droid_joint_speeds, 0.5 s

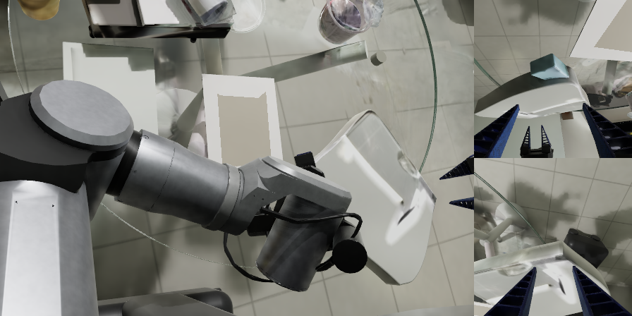R joints -3 -61 -15 -68 -72 92 -46, 214 -535 79, -2 18 -98, -94 -33 -4, 53. L joints -64 14 -87 -106 24 58 -130, 211 -206 89, 20 -54 -82, 97 23 9, 92. Camera 147 195 720, 19 -37 -91, -8 -93 36

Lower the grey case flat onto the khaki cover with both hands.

[-0.06, 0.08, 0.08, 0.14, 0.06, -0.11, -0.08, 0.48, 0.13, -0.07, -0.11, 0.27, -0.14, -0.22, 0.02, 0.11]
